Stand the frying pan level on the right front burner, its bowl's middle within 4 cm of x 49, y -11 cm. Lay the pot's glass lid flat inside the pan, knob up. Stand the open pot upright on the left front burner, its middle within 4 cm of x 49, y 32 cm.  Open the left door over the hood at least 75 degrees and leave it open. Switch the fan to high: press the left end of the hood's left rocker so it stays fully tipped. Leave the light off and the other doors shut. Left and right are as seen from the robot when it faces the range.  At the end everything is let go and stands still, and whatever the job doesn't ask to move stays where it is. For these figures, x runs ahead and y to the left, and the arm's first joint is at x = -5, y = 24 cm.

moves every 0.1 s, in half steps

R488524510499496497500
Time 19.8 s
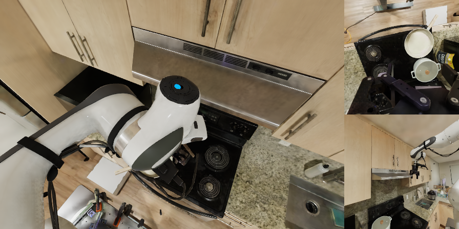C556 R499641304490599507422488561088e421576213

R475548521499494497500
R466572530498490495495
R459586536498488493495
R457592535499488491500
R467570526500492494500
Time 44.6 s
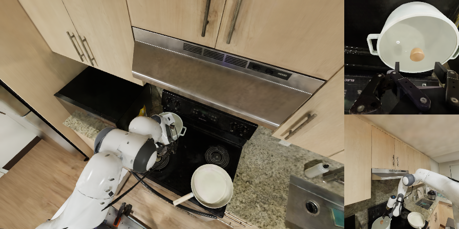C556 R495769410516588546405500532066e465637307

R496516528502502501500
R497516525
R498516523502502501500e492526510
R498516523e490526509
R495516519
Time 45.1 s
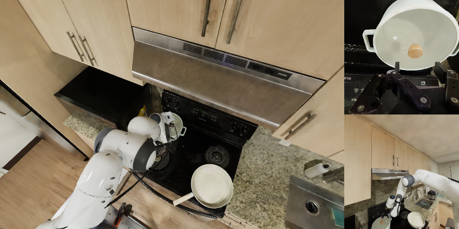C556 R494769414516587547405500532066e464639308

R493516514
R497516509
R500514506
R502514505
R502514505
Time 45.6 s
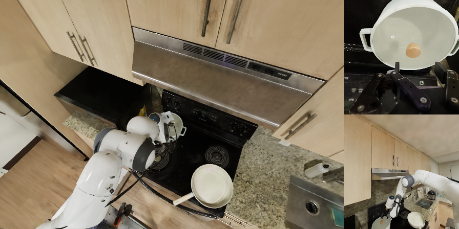C556 R493770415516587547405500532066e463640308

R502514505
R501510503
R499506502
hold
hold
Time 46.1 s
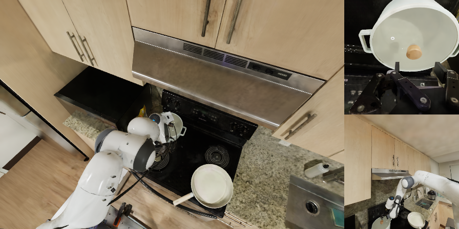C556 R494771415516587547405500532066e463643308

hold
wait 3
R502522511
R503544527
R506568543
R509586552
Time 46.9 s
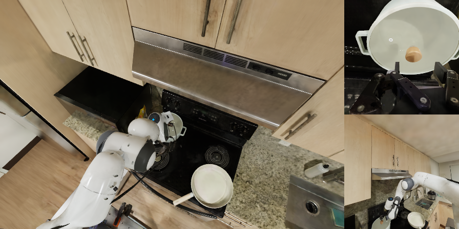C556 R493776418516588545405501532066e463648309

R513582552504498500500
R520580550506498500500
R524574549507500498500
R526560546507500498500
R524548539507500498500
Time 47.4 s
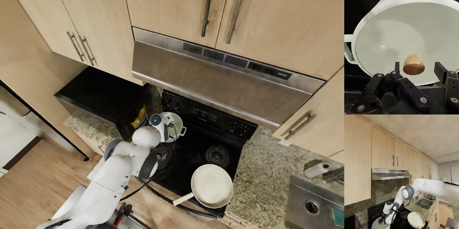C556 R494789424515588545405501531066e463666308

R519530530506500500500
R518516521
R516506514
R514502507
R511500504503502499460
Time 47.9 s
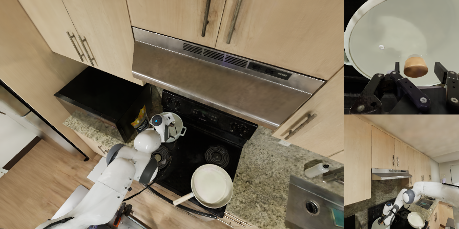C556 R495792427515587547405500531065e463674307

R509502503503502499460
R506502500503502499460
R504502500500500500460
R503502499500500500460
R503502499500500500460
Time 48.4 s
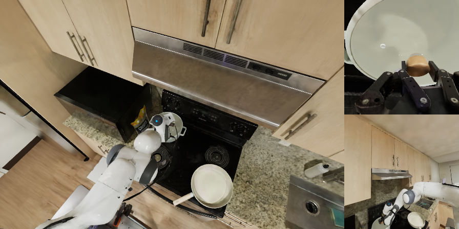C556 R496792428516587547405500532045e463675306

R501502498500500500460
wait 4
R500482494
R497462490
R496446488
R495428485
R496422488
R495416492
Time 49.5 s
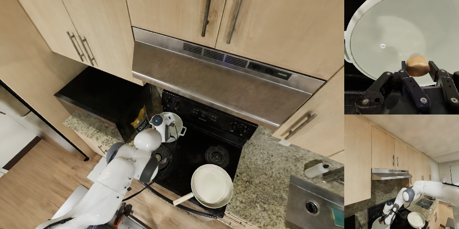C556 R496789426515587547405500531045e464671307

R496426492
R496438492
R496448494
R496454494
R497456497
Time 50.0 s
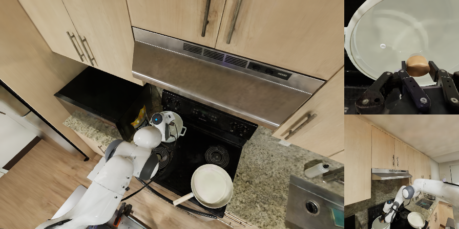C556 R496785426515587547405500532045e464665308

R497460497
R493470495
R490482492
R488496491
R488506491
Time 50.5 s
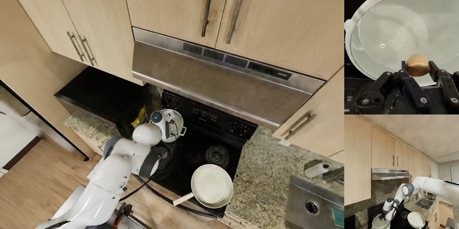C556 R496780426516587547405500532045e465659308

R491510495
R498510499
R501504503
R504500506
R504500508
R504500508
R502500507
R502500507
R502500507
R502502505
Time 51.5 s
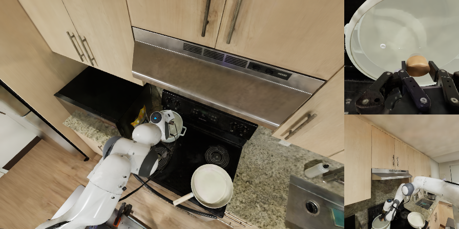C556 R495781425516587547405500532045e464659309

R502502505
R501504503
R501506503
R499506502
R499506502
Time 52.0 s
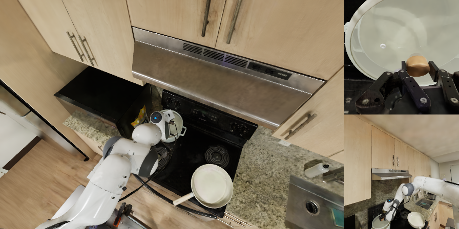C556 R495780425516587547405500532045e464659309

R499506502
hold
hold
hold
hold
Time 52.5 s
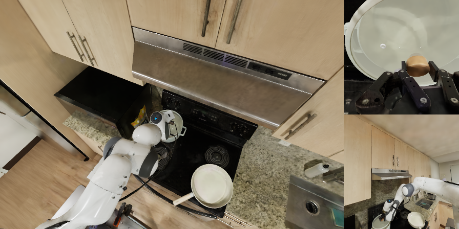C556 R495781426516587547405500532045e464660308

hold
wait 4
R518500475500504500490
R533502450500506500490
R550504427500510500490
R559500409499512502490
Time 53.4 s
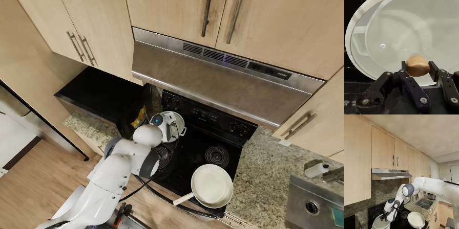C556 R500783422518586547406501534045e465660308

R561494399499512502490
R544484416499510502490
R539478416499510504490
R536478413497512503490
R542478404499512504490
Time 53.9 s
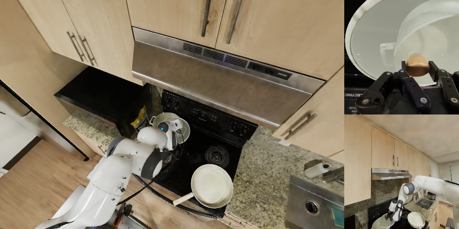C556 R510785409521586546408501539045e469656306

R533478416499510504490
R536478413499512504490
R539478410499512504490
R544478403499514504490
R535478417499512504490
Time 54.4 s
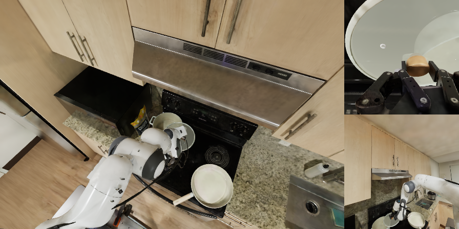C556 R518786397523586545410501543045e472652305

R537478416499512504490
R539476412501512503490
R543476405501514503490
R534476419501512503490
R537476418500512504490
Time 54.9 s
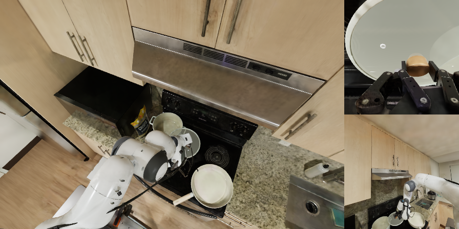C556 R527787384525587543412502548045e475650303

R539476416500514504490
R545476408501514503490
R535474421501512503490
R537476418501512503490e525458477
R537476416501512503490
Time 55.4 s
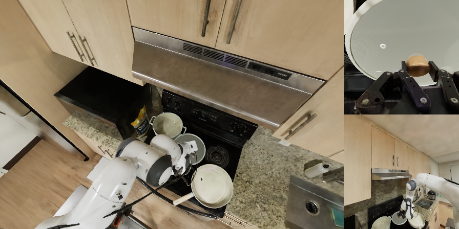C556 R536787372528587542416501554045e479648300

R542476409501512503490
R532474424501508503490
R535474423501510503490
R535474421501510503490
R538474414501510503490
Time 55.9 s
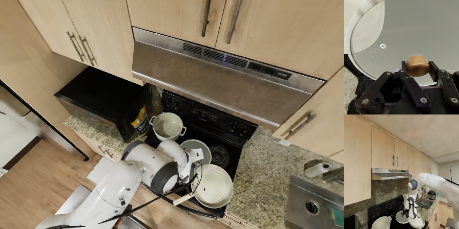C556 R545788359530587540419501559045e485648295

R529474427502506501490
R533476423502506501490
R534476419502506501490
R539476412500508500490
R530476426
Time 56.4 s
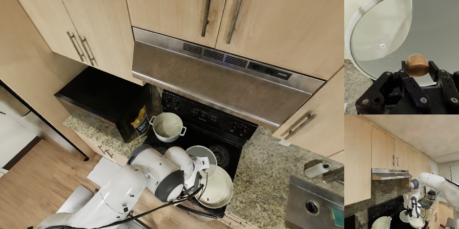C556 R553788347532587538423501564045e490647290

R533476423500506500490e536466454
R533478421501506503490e540468449
R540478415501508503490
R531476428502506501490
R531478428502506501490
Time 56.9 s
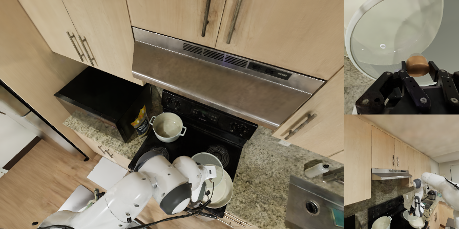C556 R563789334535587536427501568045e497647283

R531480428502506501490e535474445
R533482421501508503490e538476437
R524482434501506503490
R527500433501508503490
R526518435501506503490
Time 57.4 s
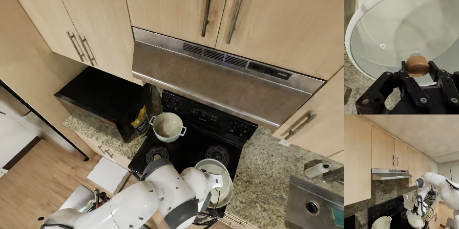C556 R570789322536587534430501572045e502648274

R521528444501506503490
R517552455
R516572468
R512560485
R508564495
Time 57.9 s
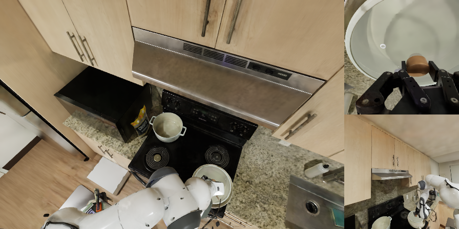C556 R572799315536587533433500574045e505655269

R508560501
R508552501
R508548501
R510542497
R510536497
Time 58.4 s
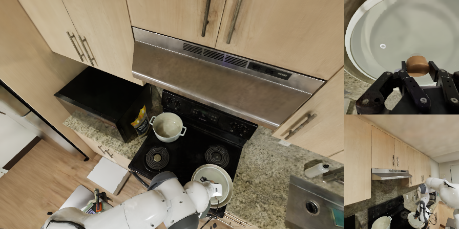C556 R572808315536587533432500574045e505665268

R510530495
R508526495
R508518496
R506516496
R506516496
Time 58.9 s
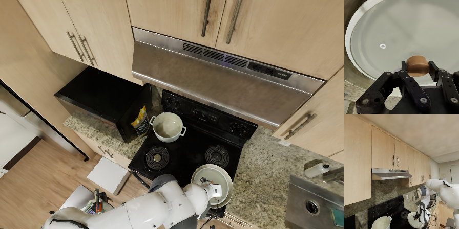C556 R573813315536587534432500574045e504670267

R504518495
R504514495
R502510494e508508479
R502506494e508502479
R501504492
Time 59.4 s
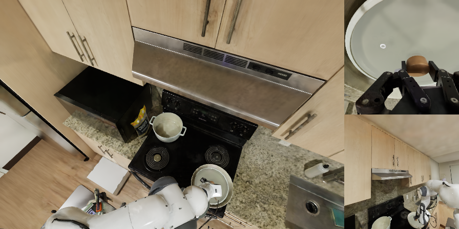C556 R574814316536587534432500573045e504673266

R499502491
R499502491
R498502493
R498500495
R497500497
